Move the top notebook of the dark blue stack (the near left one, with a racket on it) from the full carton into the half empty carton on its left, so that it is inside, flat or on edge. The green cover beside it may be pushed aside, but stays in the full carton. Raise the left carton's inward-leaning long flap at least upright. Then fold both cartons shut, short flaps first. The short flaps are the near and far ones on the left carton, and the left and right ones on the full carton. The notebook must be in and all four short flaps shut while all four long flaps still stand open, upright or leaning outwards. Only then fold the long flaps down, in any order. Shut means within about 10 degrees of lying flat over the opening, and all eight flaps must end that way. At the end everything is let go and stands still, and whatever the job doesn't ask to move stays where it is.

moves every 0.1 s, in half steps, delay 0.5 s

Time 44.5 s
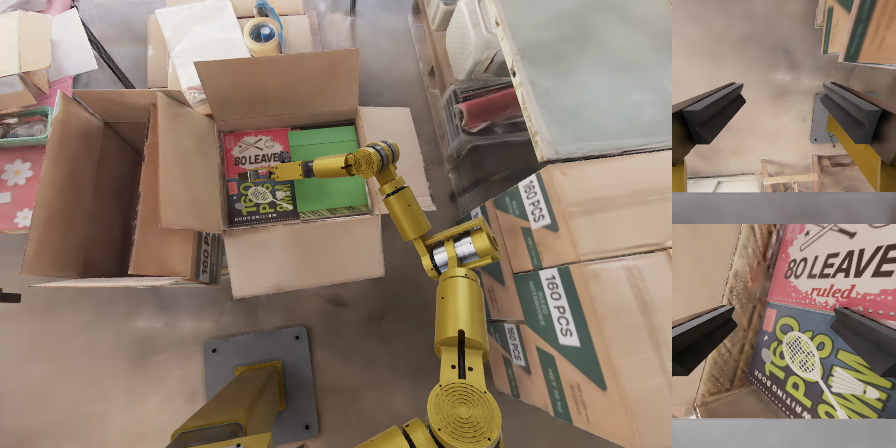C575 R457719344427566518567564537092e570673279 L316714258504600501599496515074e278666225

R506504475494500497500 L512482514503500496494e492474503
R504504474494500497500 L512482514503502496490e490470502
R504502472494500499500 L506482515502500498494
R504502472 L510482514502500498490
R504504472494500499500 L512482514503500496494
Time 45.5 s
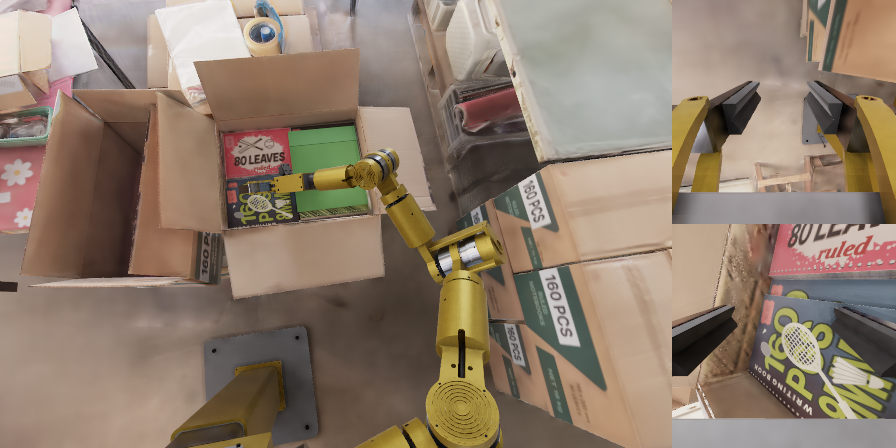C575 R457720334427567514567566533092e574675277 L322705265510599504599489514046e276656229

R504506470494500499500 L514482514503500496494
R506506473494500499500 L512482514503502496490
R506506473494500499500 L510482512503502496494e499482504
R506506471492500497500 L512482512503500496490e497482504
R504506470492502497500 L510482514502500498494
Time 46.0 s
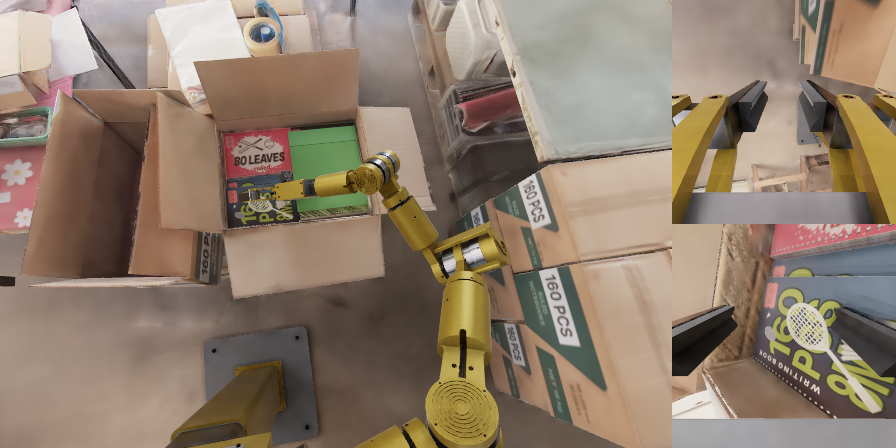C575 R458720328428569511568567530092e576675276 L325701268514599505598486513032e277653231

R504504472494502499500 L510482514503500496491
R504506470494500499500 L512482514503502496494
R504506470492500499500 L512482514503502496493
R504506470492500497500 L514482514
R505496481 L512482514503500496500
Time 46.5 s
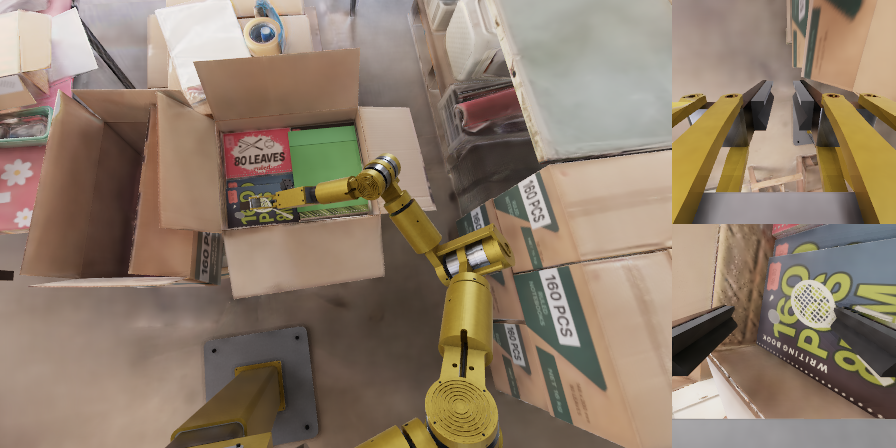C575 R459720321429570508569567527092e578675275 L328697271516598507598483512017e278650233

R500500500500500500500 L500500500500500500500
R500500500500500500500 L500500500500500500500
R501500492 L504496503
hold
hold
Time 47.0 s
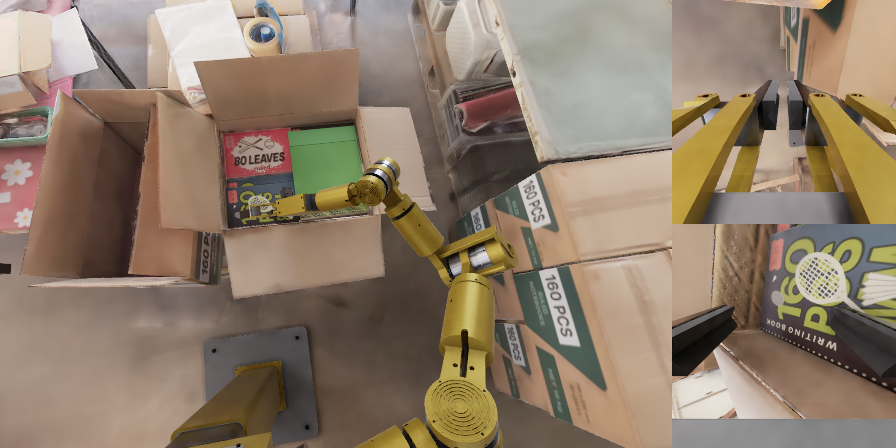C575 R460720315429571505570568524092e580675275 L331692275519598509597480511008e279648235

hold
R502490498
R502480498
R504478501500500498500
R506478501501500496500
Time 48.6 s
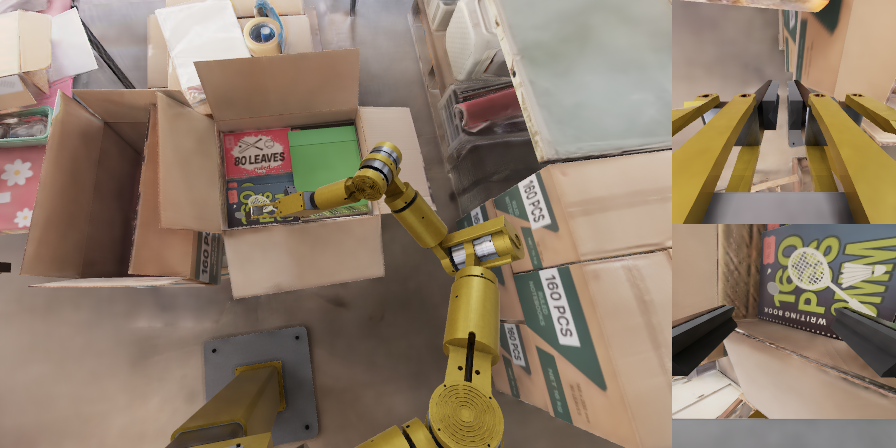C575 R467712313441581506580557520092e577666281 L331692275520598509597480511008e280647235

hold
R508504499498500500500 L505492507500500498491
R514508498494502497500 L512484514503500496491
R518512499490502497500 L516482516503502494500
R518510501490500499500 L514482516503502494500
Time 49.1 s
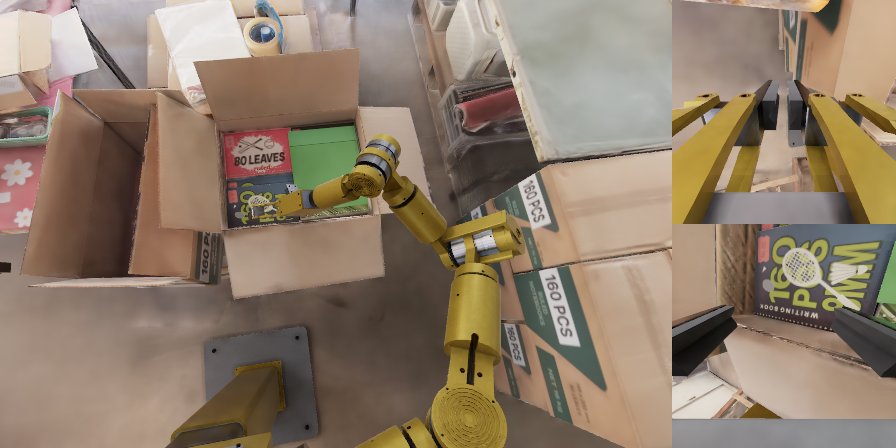C575 R469710312445583506582553521092e576662283 L331692275520598509597480511008e280647235

R518510501490500497500 L514482516
R518510499492500497500 L516482516503502496500
R516510498492500499495 L516480516503502494500
R520512501490500497495 L514480516503500494500
R518510501490500497495 L514482516503500494500
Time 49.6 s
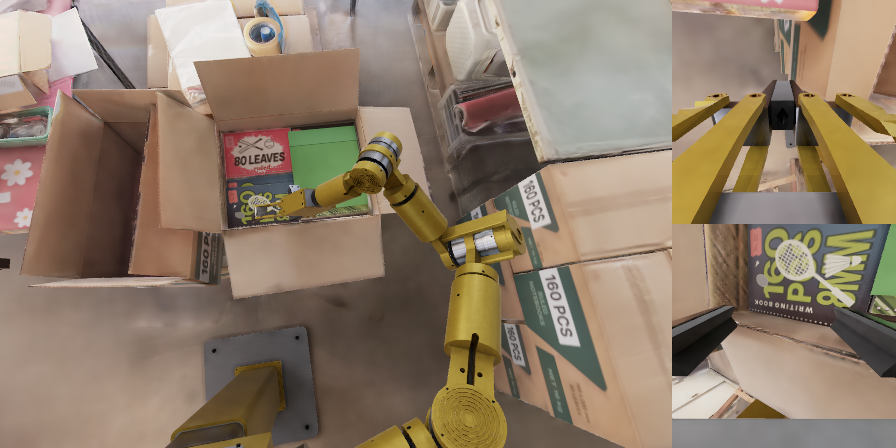C575 R472712311446584502583552518092e576662283 L334689278523597510597476510000e281646237

R516510498490500499500 L516482516
R518510499492502499500 L516482514503502496500
R518512499492502497500 L516480516503502494500
R516512500492500497500 L514482516503502494500
R514512500492500499500 L516482516503502494500
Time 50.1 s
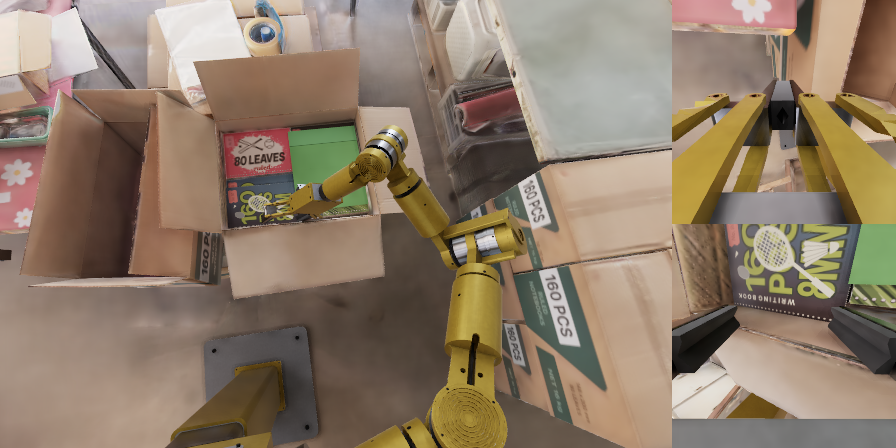C575 R478715311449586494585551513087e576662283 L338684282527595512596472508000e283644239

R508514499 L514480516
R506518501496500499500 L514480516503500496500
R504520499 L516480516505500495500
R502520500 L516482516503502494500
R500522500500500500495 L514482514503502494500
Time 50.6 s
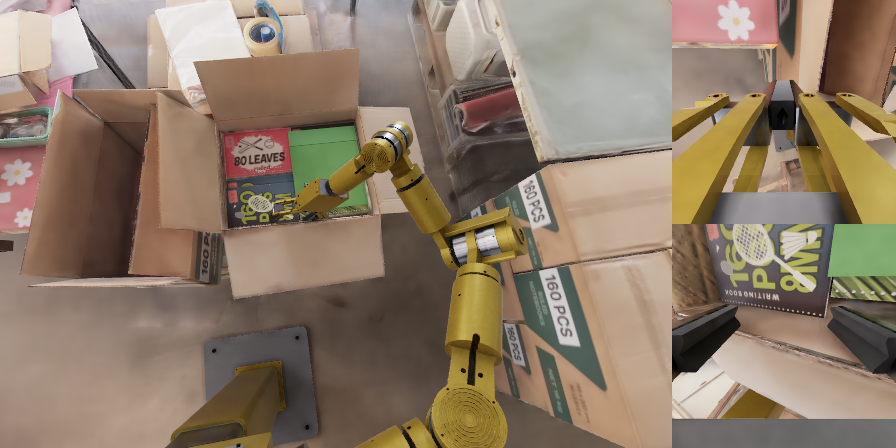C575 R482718311451586488586550509087e576662283 L342679286532594513594467506000e285641241

R500522498500500500495 L514482514
R500522498 L514484514503500496500
R500522500 L516484514503502494500
R500522500 L516488514
R498522498 L516490514503500496500
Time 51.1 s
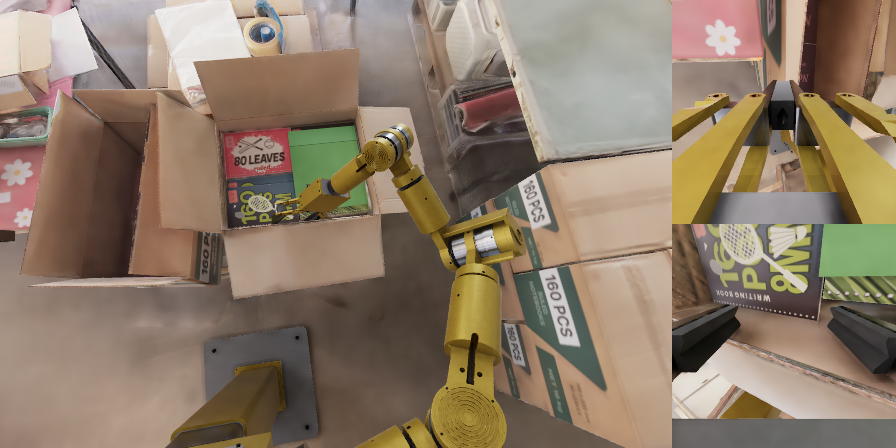C575 R483723311451586487586550508086e576664282 L346675290536592515593463504000e287639243

R496520497 L516492513503502494500
R496518497 L515496510
R490510499498500500488 L517500511501500496500
R486504498498500500488 L519502511
R492492499500500502484 L517506509502502498500
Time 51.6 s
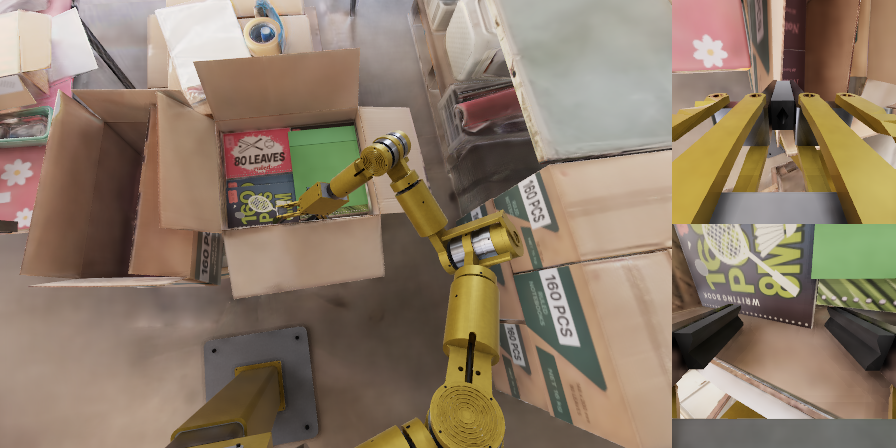C575 R482728311451586487586550508083e576666281 L350671294540590517591459503000e289638244

R500484500501500504492 L519508509503502496500
R506482501499500504487 L519512507
R510482501499500504491 L519514505
R510482503499502506487 L519516505500500498500
R510480501499502506491 L519520505
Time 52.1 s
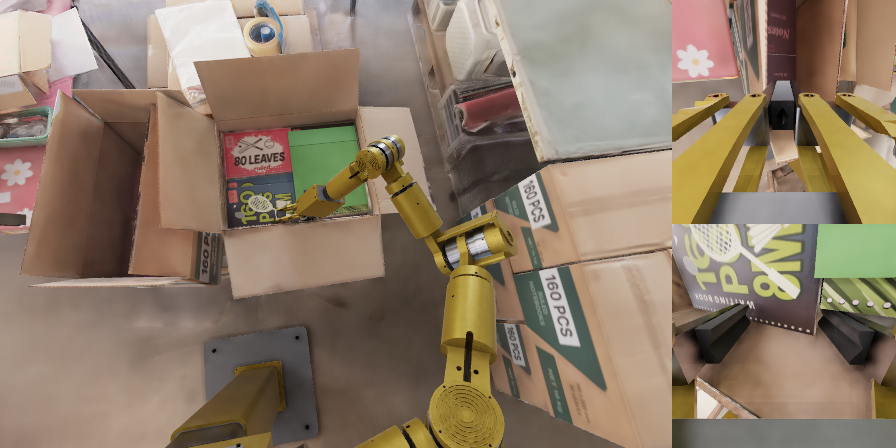C575 R480731310451586486586550508069e576667280 L354670297543588519590456502000e290638245

R510482501499502506486 L518522505500500498500
R508480503499500508491 L519522505
R508480501499500508487 L519522505500502498500
R506480503499502508491 L520520503
R506480503499502508488 L518520503500500498500
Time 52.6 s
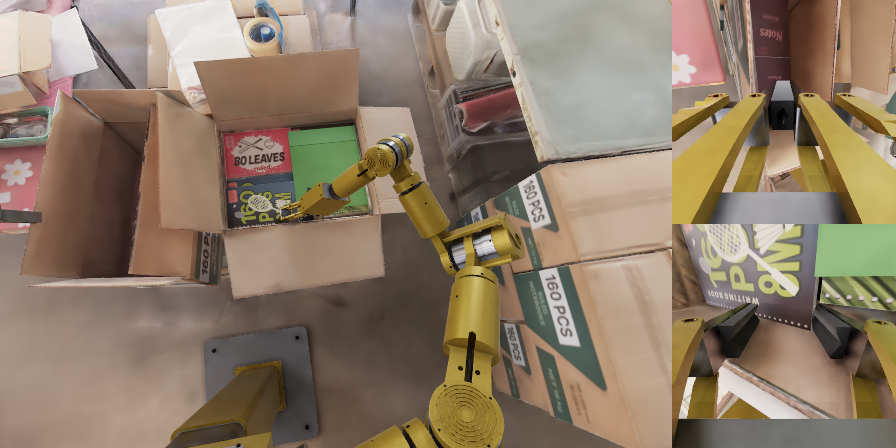C575 R483726311447584486584554507048e579666280 L359673299545587519589454501000e292641246

R504480501499502508492 L519522505
R504480501499502508490 L519522505500500498500
R500480500499502508493 L520522503
R500480502499502508492 L518522503500500498500
R498480502497500508495 L520522503
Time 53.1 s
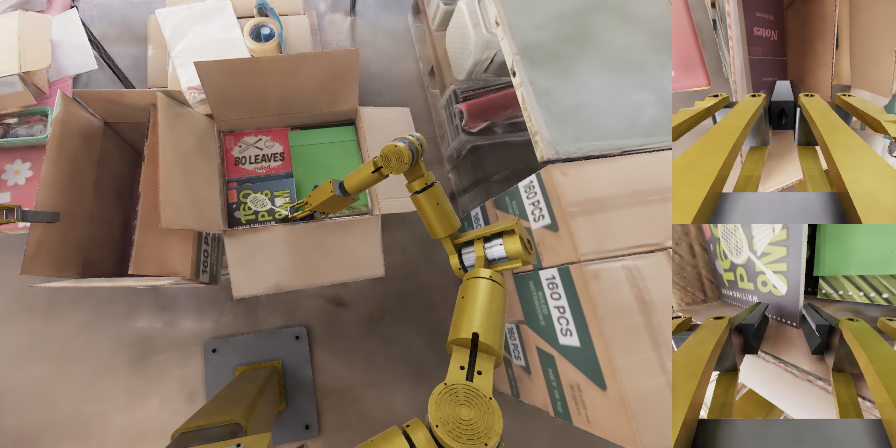C575 R484720311441579485579560506031e584666278 L364678300547586520588452500000e293645246

R498480502499500508493 L520522503500502498500
R496478501501502508495 L520520503
R496482501499502508494 L518522503500500498500
R494482501499500508495 L519522505
R492480499501500506495 L519522505500500498500
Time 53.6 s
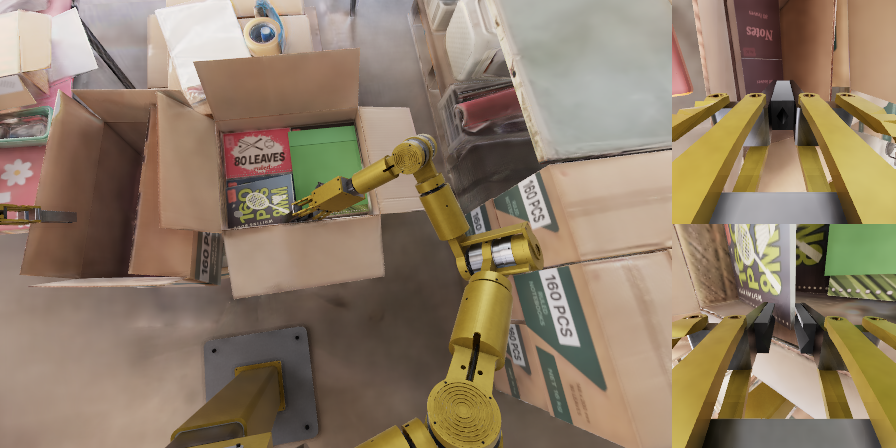C575 R484715311435575485575566505018e587666277 L370683302549585521587451499000e294650245

R492482501501500506500 L520520503
R492482501501500506495 L520522503500502498500
R492482501501502506504 L520522503
R490482501501502506490 L520522503500500498500
R490482499501500506504 L520520503
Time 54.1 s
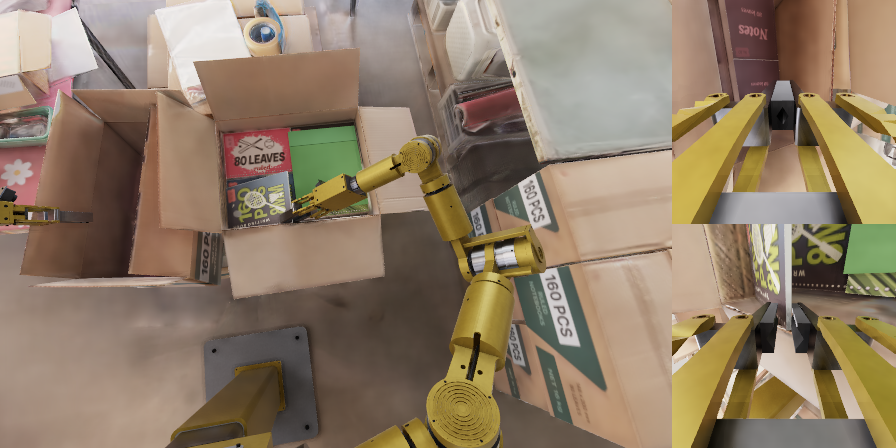C575 R482709311430569485570572505013e588667276 L375688304550584521586449498000e296654245

R490482499501500506504 L520522503500502498500
R492484501501502506500 L519522505
R494482501501502504504 L519522505500500498500
R498480502502500502500 L520522503
R501478504502500502490 L520522503500500498500
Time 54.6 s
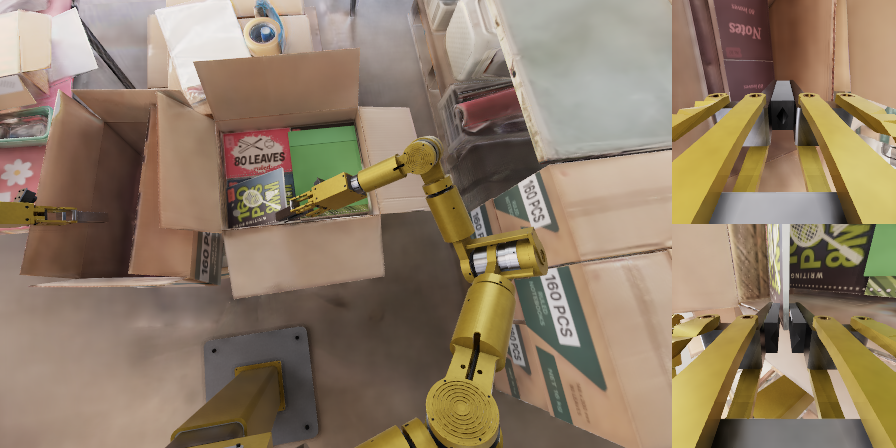C575 R479704310425565486565576506008e589667276 L380693305552583522585447497000e298657245

R503476507 L520522503
R507478505 L520522503500502498500
R511474508 L520522503
R513474508 L520522503500500498500
R513474508 L520520503
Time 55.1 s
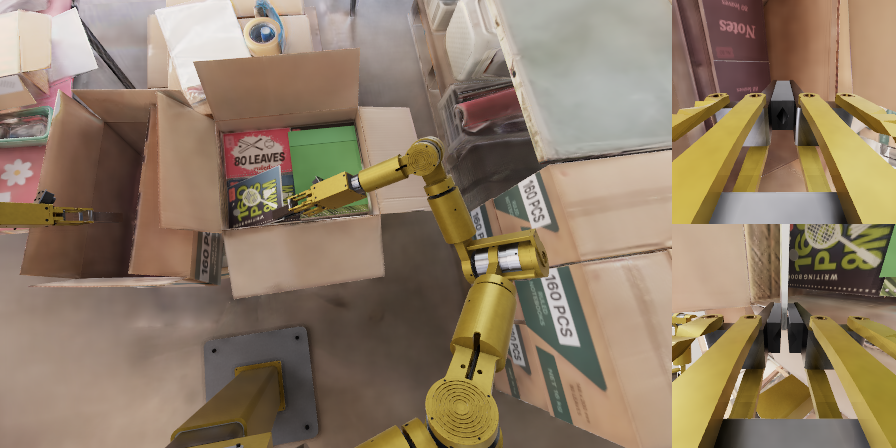C575 R478700311423562487562578506005e590667276 L385698307554581522584446497000e300661244

R511474508 L518522503500500498500
R511474508 L519522505
R513474510 L520520503500502498500
R513474510 L520514501
R505484505 L510508499
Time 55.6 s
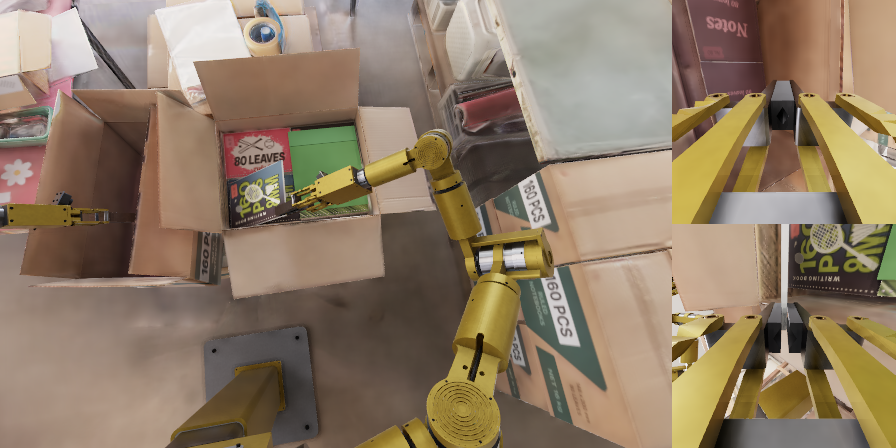C575 R480694311423562487562578506005e590664277 L390703308555580523583444496000e302664244

R505486505 L510500499
R509482505 L514496502
R507482505 L514496502
R509480505 L516490500
R511476508 L518484501
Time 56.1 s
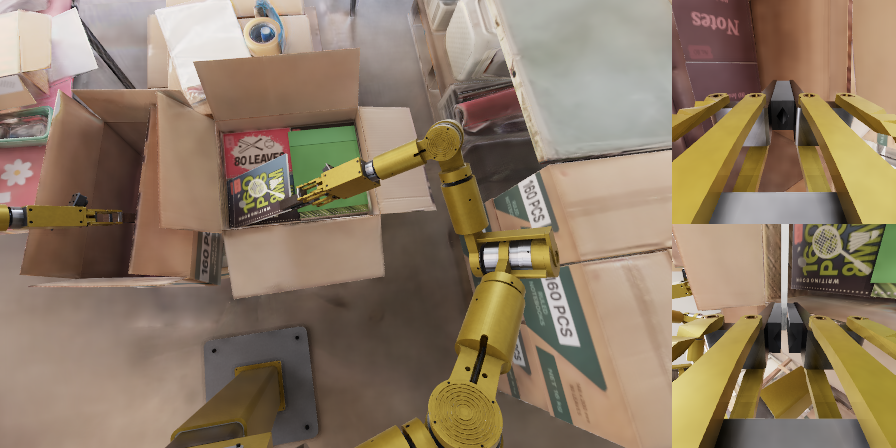C575 R483688313423562487562578506005e591660278 L395707309557579523582443494000e304667244

R511474510 L520480503
R511474508 L520480501
R513474508 L520480501
R513474508 L520478501
R507482505 L512486502
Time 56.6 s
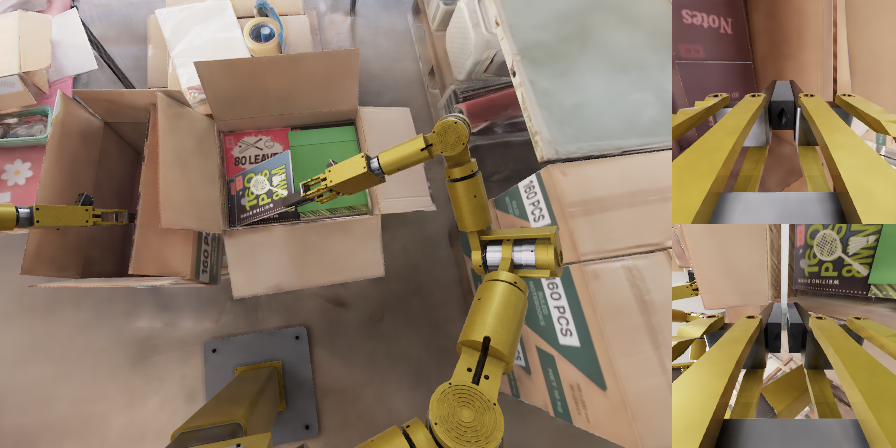C575 R485684314423562487562578506005e591658279 L399705309557579523582443494000e307666245

R502492502 L504496501
hold
hold
hold
R496488501500500502496e498496502
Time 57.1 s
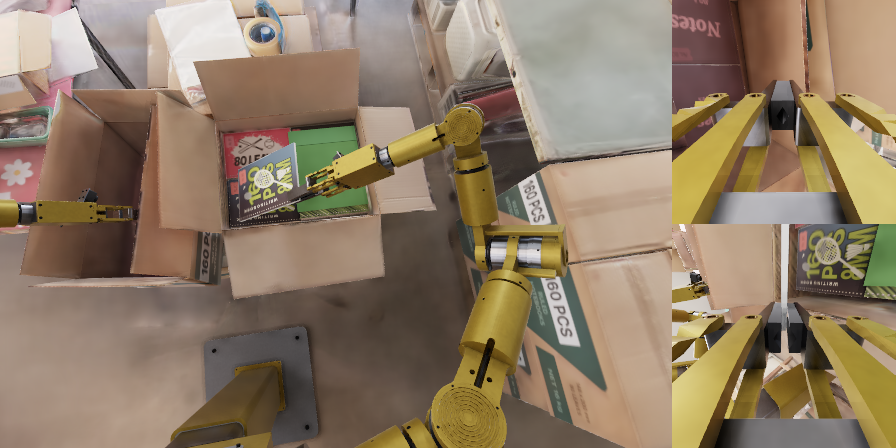C575 R488678315423562487562578506005e591655280 L404700309557579523582443494000e310663248

R487454504499500504496e488482510
R479412507501500506496e474460523
R471376504503500507496e465440529
R470356498503500507496e463424529
R473348490505498507496e464416525
R480364483505498505496e469420518
R485388482505498505496e476432511
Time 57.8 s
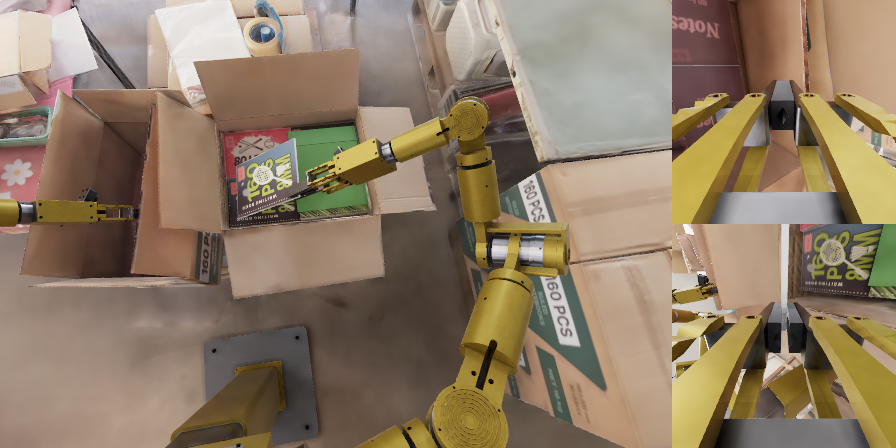C575 R487669316422561487561579505005e588649282 L404700310557579523582443494000e310663248

R492430485e485458504
R497470493e494482501
R498494500
hold
hold
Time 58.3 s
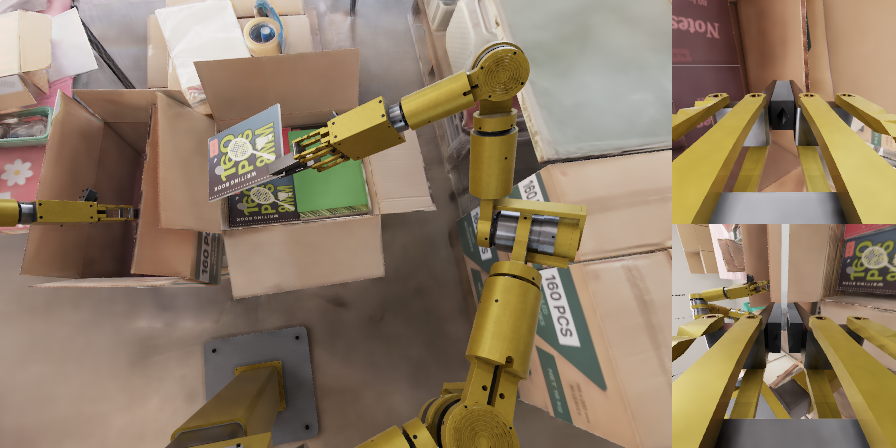C575 R481635314419557488557582507005e581633288 L404700310557579523582443494000e310663248

hold
L510494501
L520488501
L524486500
L522486501
L522486501
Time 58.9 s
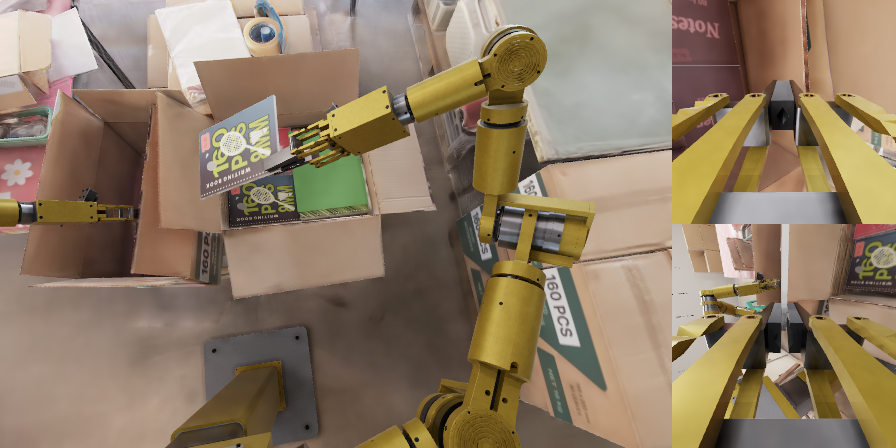C575 R481632313419557488556582507005e580629288 L404700310557579523582443494000e311662248

L524484502
L524484500
L524486500
L524488502
L524488502
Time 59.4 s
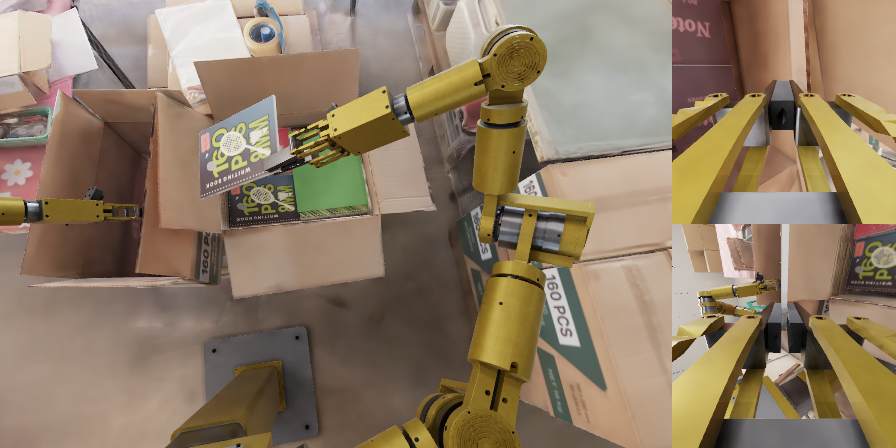C575 R481632313419557488556582507005e580629288 L409697309557579523582442495000e314660250

L526488500
L526488500
L526490500
L526490502
L526492500
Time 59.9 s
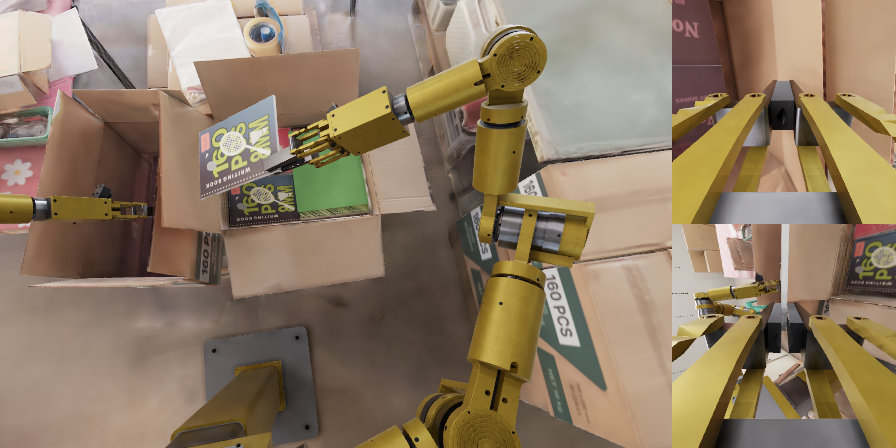C575 R481632313419557488556582507005e580629288 L414694309556579523582443495000e319658252

L526492500
L526494500
L526496500
L528496500
L528496500
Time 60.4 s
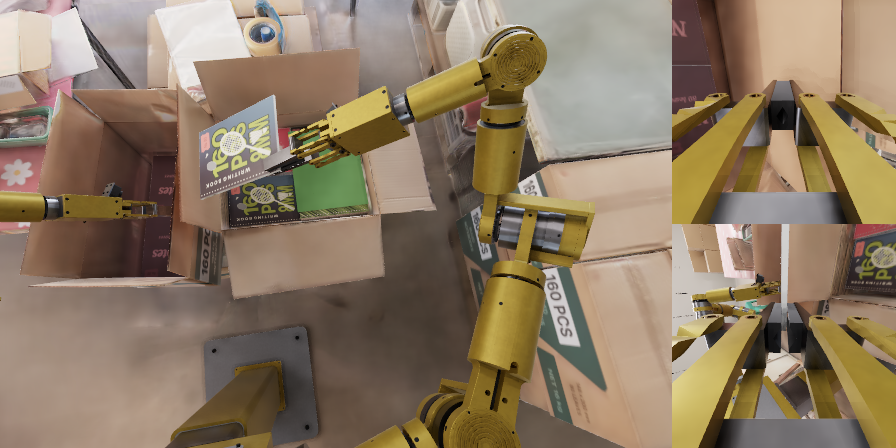C575 R481632313419557488556582507005e580629288 L421692309556579522582443495000e324655254

L528498500
L528498500
L528498500
L528498500
L526498500
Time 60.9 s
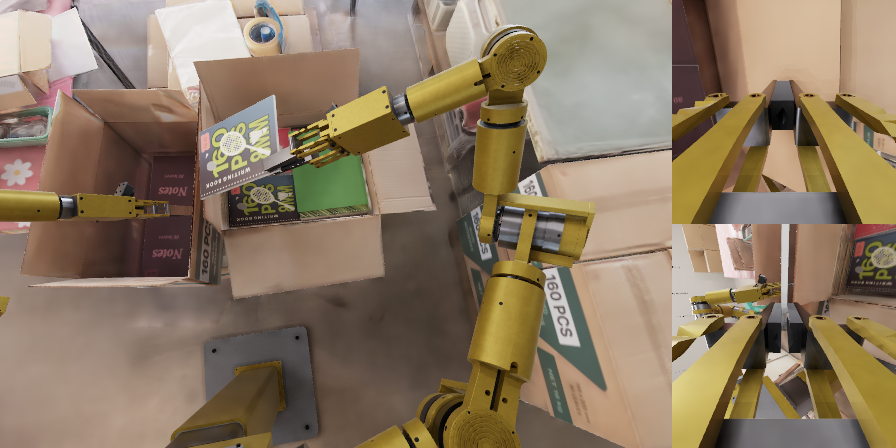C575 R481632313419557488556582507005e580629288 L427691310556579522582443495000e329654255

L526498500
L528498500
L528498500
L516498500
L500490500
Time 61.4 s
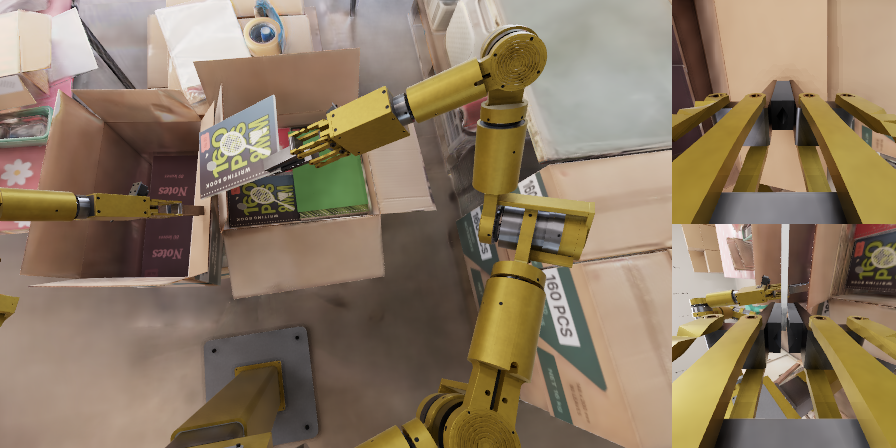C575 R481632313419557488556582507005e580629288 L434691310556579522582443495000e334652256

L492484501
L490478501
L488478500
L488478502
L488478502
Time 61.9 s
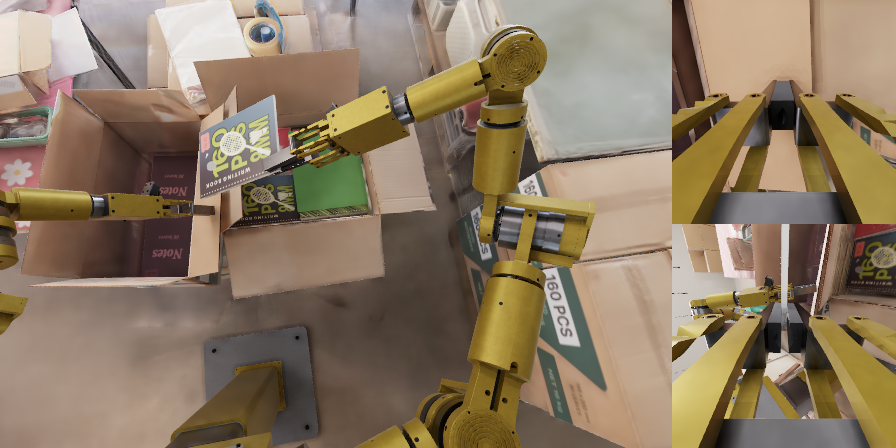C575 R481632313419557488556582507005e580629288 L439690310557579523582443494000e338650256

L488478500
L488478500
L490478502
L490478502
L494488501
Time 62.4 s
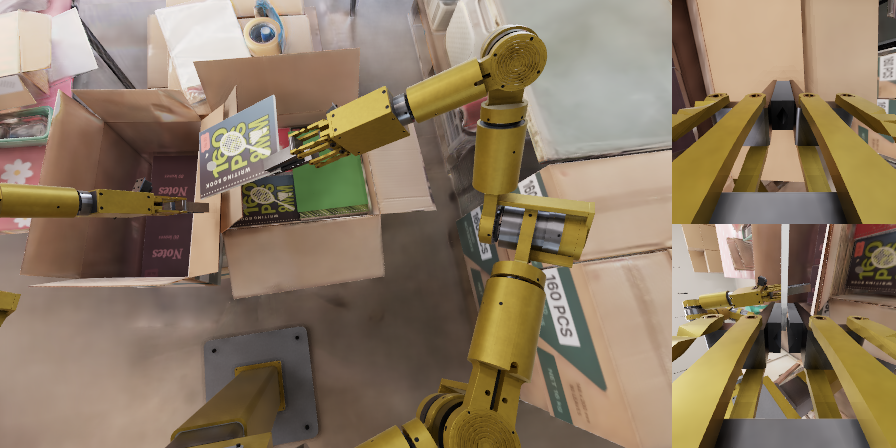C575 R481632313419557488556582507005e580629288 L436685310557579523582443494000e337647257

L498496502
hold
hold
L499492490e496498501
L502478460496500501500e493480503
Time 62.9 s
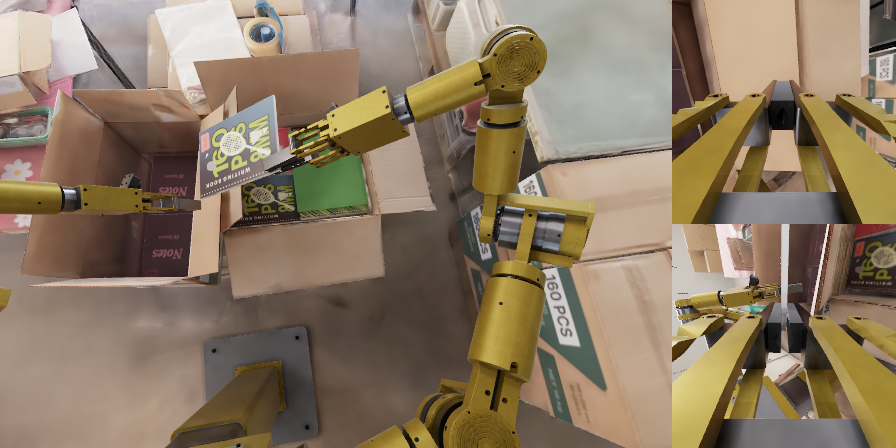C575 R481632313419557488556582507005e580629288 L434680310557579523582443494000e335645257

L499462425493502507500e493454505
L485454397492504515500e491432505
L465458378491502521500e490418502
L440468372492498527500e486410498
L409482375495496536500e485404492
L388492397500492540500e486404488
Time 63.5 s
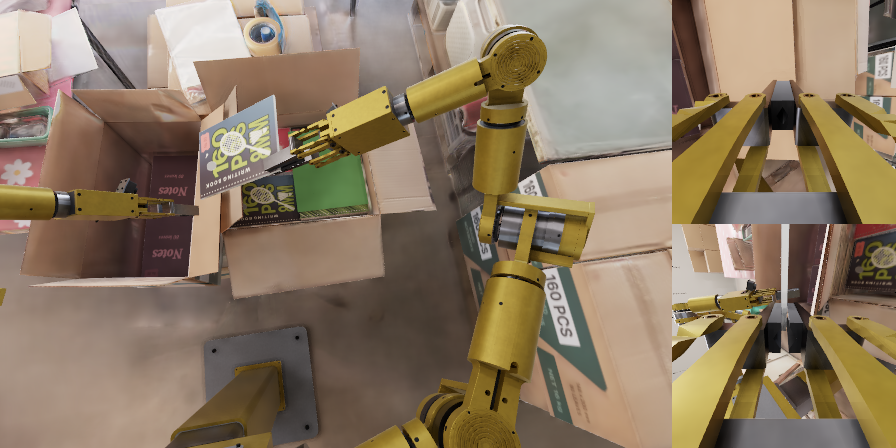C575 R481632313419557488556582507005e580629288 L434676301555581519583444497000e334639258

L377498417504488541500e486412484
L380498440507488537500e488426482
L404496464508490529500e490444484
L442496483506494517500e496466489
L477496495503498507500e497486495
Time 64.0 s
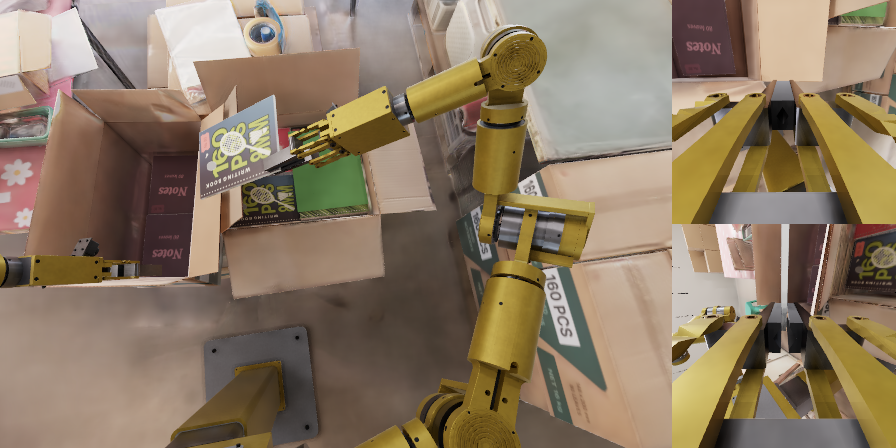C575 R481632313419557488556582507005e580629288 L415672267529595512595470505000e331619257

L496498499
hold
hold
hold
R490506501e494500501
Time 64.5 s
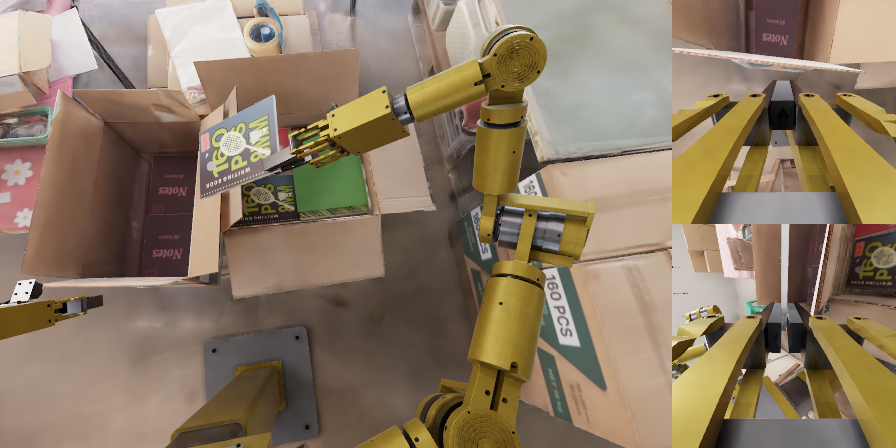C575 R481632313419557488556582507005e579629288 L394672257507598517599491512000e329606254

R463524507495502495496e471502508
R428552512490504488496e439504515
R390576508486502486496e411510517
R363602498483502481496e389512514
R349626482486502474496e370514507
R345642465490502470496e359514495
R346654447495500467496e351516482
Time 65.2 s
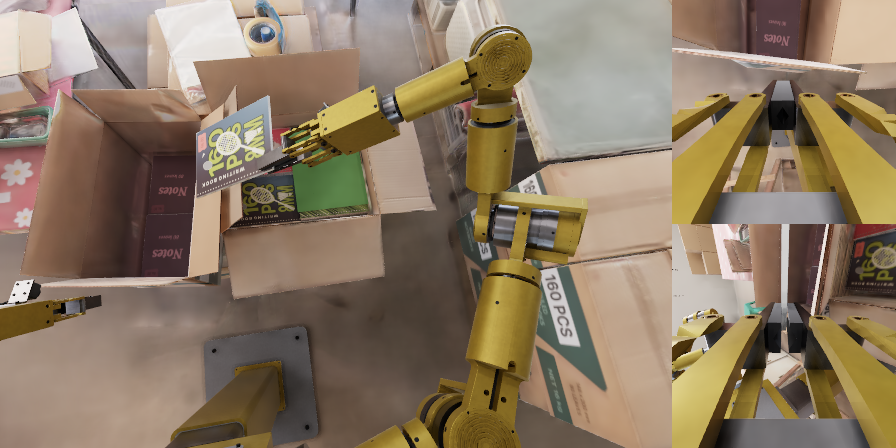C575 R473637315421560488560580503005e572630289 L394672257506598518599491512000e329606254

R364656433501498464496e353512470
R380648426507496467496e361510457
R400632425511496469496e376508449
R418614427514494472496e389506445
R440586439515492478496e413504449
